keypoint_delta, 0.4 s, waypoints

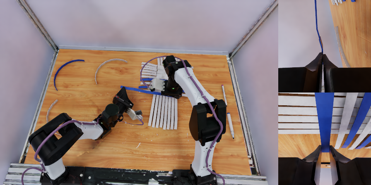R 199 785 335, 3 100 -5, 12 4 99, 14. L -79 754 356, 45 23 87, -26 96 -12, 1. Camera 855, 0 91 41, 100 0 0

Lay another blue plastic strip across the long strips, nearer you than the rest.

R535500494524496502521497474 L500506504464499514462509514
